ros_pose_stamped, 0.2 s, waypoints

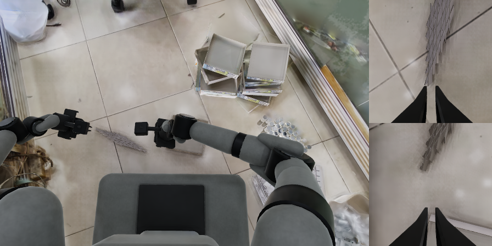R 317 65 81, -15 39 -91, 99 3 -15, 8. L 362 335 83, 7 -50 -86, -96 20 -19, 10. Camera 123 -39 944, 30 1 -95, 2 -100 0
right_pose: {position: {x: 0.3171, y: 0.0650, z: 0.0808}, orientation: {x: -0.690, y: -0.691, z: -0.088, w: 0.196}}
right_gripper: {position: 0.0085}
left_pose: {position: {x: 0.3621, y: 0.3354, z: 0.0833}, orientation: {x: 0.589, y: -0.765, z: 0.226, w: 0.130}}
left_gripper: {position: 0.0096}

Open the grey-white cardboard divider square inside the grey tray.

right_pose: {position: {x: 0.3106, y: 0.0869, z: 0.0828}, orientation: {x: -0.736, y: -0.638, z: -0.094, w: 0.207}}
right_gripper: {position: 0.0091}
left_pose: {position: {x: 0.3612, y: 0.3344, z: 0.0831}, orientation: {x: 0.592, y: -0.763, z: 0.228, w: 0.129}}
left_gripper: {position: 0.0092}
